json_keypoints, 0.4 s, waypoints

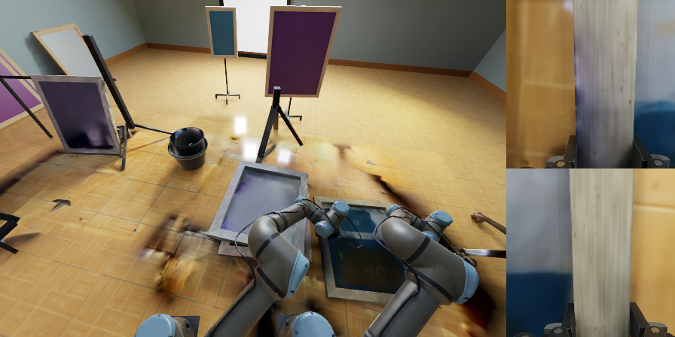R 412 -940 30, 0 -1 -100, -12 -99 1, 46. L 464 -479 35, 0 0 -100, -11 -99 0, 46. Camera -59 -42 1145, 70 -2 -71, -1 -100 2
{"right": {"points": [412.3, -939.6, 150.2, 416.5, -907.5, 30.0, 408.3, -973.4, 30.5]}, "left": {"points": [464.3, -479.0, 155.2, 460.4, -511.7, 35.2, 467.8, -445.9, 35.3]}}

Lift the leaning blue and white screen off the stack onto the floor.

{"right": {"points": [410.7, -938.9, 143.1, 412.1, -926.2, 23.1, 408.8, -952.3, 23.2]}, "left": {"points": [463.9, -479.6, 148.5, 462.2, -492.0, 28.4, 465.0, -466.6, 28.5]}}
